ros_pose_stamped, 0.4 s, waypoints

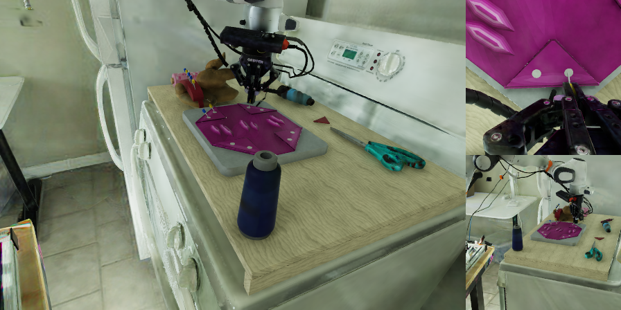R 670 145 102, -1 4 -100, -53 85 4, 6. Camera 217 -372 348, 52 67 -53, 81 -59 5
pose: {position: {x: 0.6705, y: 0.1446, z: 0.1021}, orientation: {x: -0.275, y: 0.961, z: 0.022, w: 0.003}}
gripper: {position: 0.0055}

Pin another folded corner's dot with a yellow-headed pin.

pose: {position: {x: 0.6703, y: 0.1455, z: 0.1052}, orientation: {x: -0.274, y: 0.961, z: 0.022, w: 0.002}}
gripper: {position: 0.0191}
